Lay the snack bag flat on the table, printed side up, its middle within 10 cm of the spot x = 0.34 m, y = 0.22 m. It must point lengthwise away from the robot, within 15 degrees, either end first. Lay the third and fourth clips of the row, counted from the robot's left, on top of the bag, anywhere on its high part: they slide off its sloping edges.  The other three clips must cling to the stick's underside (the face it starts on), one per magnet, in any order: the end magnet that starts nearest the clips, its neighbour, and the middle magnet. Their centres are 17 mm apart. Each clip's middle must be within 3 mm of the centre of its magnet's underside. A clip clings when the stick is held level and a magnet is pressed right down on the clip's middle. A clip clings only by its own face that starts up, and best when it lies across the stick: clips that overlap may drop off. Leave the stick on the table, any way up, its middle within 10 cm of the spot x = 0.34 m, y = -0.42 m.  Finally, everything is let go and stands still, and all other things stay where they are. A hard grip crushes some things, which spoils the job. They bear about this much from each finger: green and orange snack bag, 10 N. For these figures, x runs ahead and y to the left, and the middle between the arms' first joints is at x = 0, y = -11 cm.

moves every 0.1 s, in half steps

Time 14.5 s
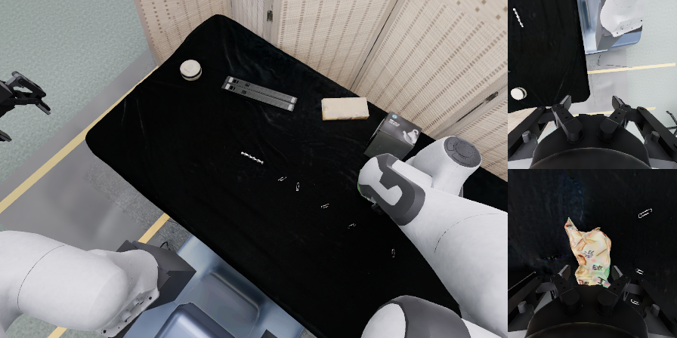C569 R596700305500600500436500423085e548566225 L378631324500600500430500428085e390558205

hold
hold
hold
hold
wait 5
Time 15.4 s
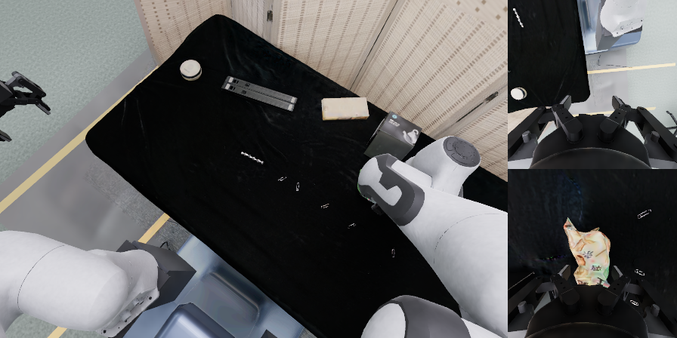C569 R596700304500600500436500423085e548566225 L378631324500600500430500428085e390558205

hold
R500498500500500500480
R500498500500500500480
R500498500500500500482
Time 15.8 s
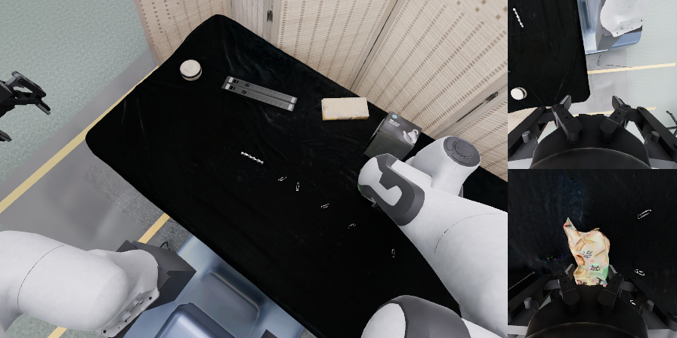C569 R596700304500600500436500423066e548566225 L378631324500600500430500428085e390558205

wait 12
R493492498
R489484497
R480468495
R471450494
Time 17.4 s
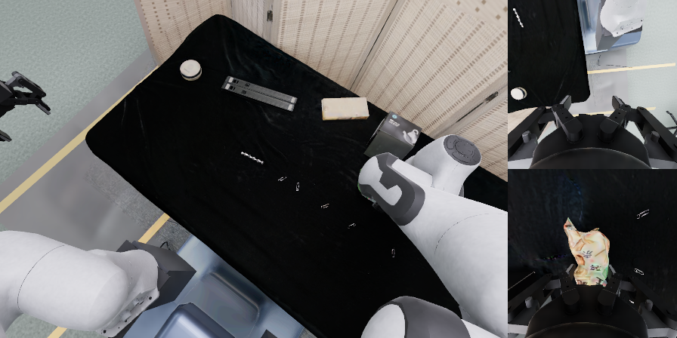C569 R596699305500600499436500423065e547565224 L378631324500600500430500428085e390558205

R469428492
R466412491
R474430489
R480454489
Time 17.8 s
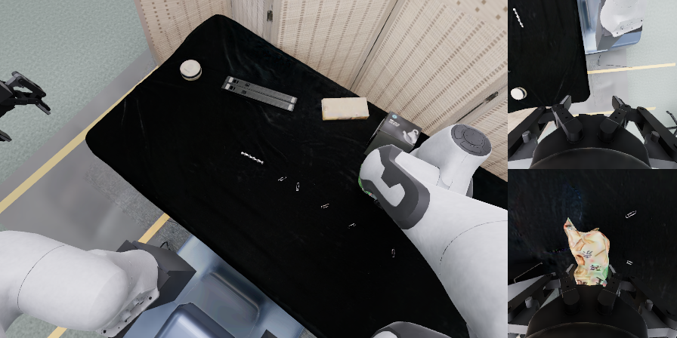C569 R593690305500600499436500423065e544561221 L378631324500600500430500428085e390558205

R487480489
R489496491
R490502495
R493498498
